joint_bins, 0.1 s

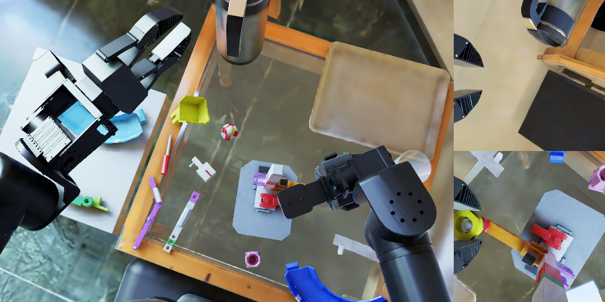R joints -11 -18 33 -79 74 -12 75, 340 -138 112, 0 1 -100, 76 65 1, 35. L joints 24 23 1 -114 133 19 2, 444 179 429, 89 -45 1, 17 36 92, 29. Camera 172 16 1086, 18 6 -98, 31 -95 0

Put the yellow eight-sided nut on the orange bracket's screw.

128 128 128 128 128 128 128 0 128 128 128 128 128 128 128 80
